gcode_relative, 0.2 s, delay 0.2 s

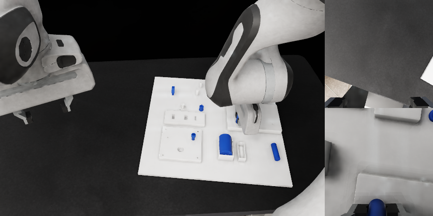R 483 -267 36, -1 0 -100, 100 -3 -1, 15. L 334 190 256, 0 -1 -100, 33 -94 0, 58. Camera -121 3 710, 70 -6 -71, -8 -100 0

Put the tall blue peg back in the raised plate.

T1 G91 G1 X2.4 Y0.1 Z3.4 A0.5 B0.2 C0.0 S26.6
T2 G91 G1 X0.0 Y0.0 Z0.0 A0.0 B0.0 C0.0 S57.7
